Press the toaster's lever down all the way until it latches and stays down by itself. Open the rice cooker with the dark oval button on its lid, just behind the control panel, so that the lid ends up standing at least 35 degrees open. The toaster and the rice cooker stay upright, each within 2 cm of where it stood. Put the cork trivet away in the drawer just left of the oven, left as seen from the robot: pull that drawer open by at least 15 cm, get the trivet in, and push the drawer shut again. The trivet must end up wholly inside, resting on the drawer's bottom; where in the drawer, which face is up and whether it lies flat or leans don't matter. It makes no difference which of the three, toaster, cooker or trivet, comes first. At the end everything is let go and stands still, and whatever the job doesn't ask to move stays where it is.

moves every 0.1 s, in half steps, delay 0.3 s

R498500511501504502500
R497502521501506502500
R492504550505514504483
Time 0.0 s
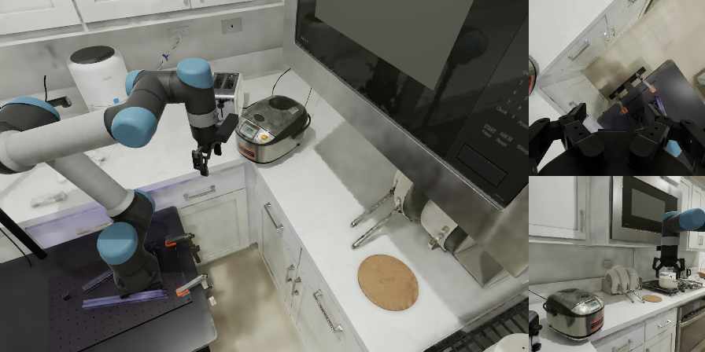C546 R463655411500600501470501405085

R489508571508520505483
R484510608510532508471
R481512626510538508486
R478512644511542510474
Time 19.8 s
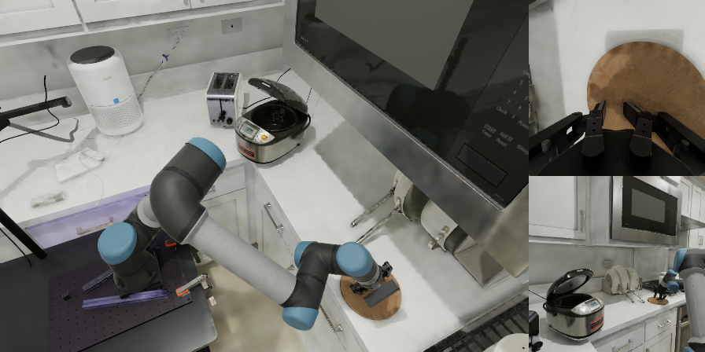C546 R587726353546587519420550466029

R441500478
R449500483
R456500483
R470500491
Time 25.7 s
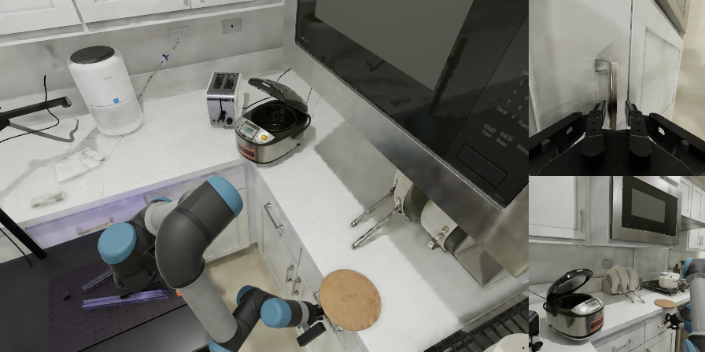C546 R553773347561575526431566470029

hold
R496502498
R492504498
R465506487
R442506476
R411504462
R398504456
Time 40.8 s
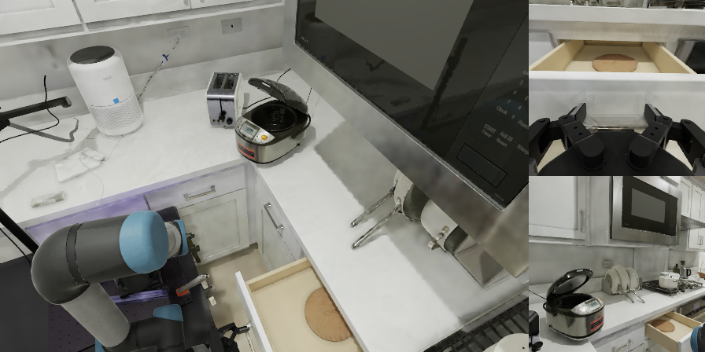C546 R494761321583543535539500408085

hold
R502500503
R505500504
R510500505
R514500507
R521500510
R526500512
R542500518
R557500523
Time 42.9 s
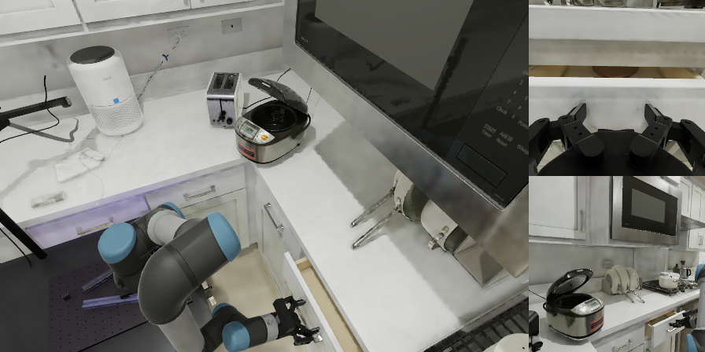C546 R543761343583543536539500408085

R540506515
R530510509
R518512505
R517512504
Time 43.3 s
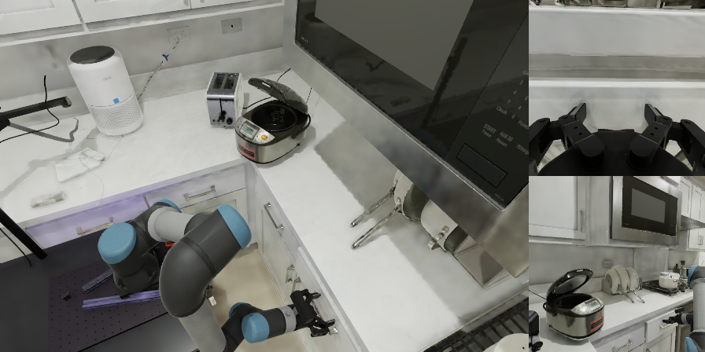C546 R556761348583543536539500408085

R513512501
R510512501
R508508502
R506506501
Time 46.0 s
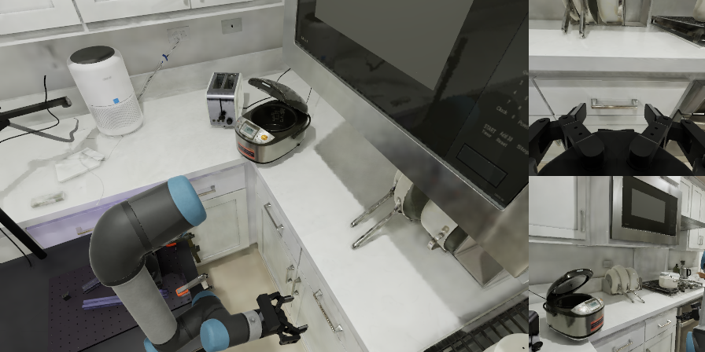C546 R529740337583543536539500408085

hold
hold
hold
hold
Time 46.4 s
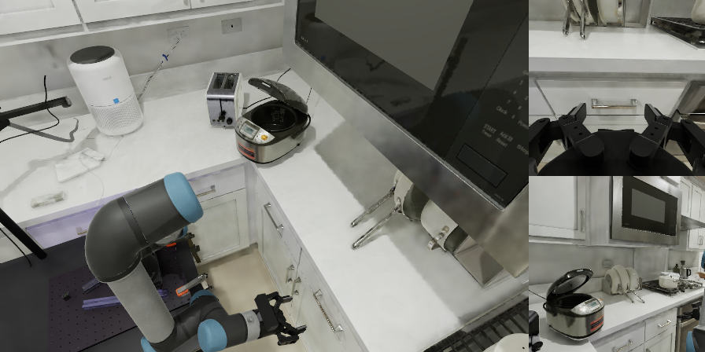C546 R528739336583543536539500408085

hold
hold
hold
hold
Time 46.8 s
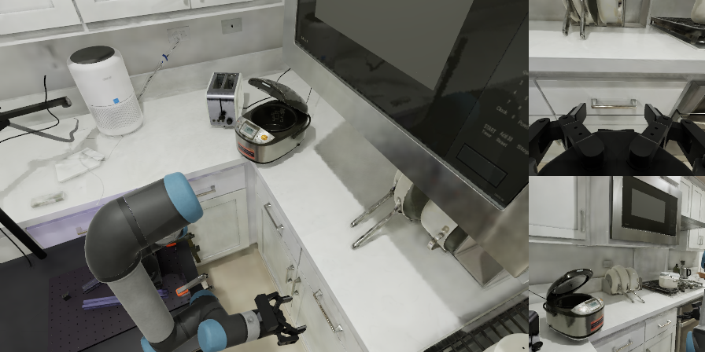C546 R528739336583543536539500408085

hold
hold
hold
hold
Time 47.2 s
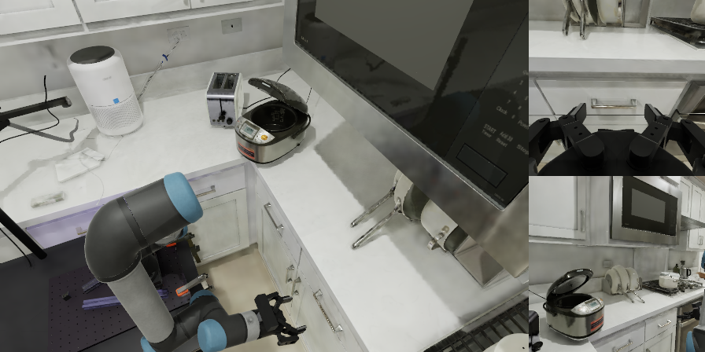C546 R528739336583543535539500408085

done
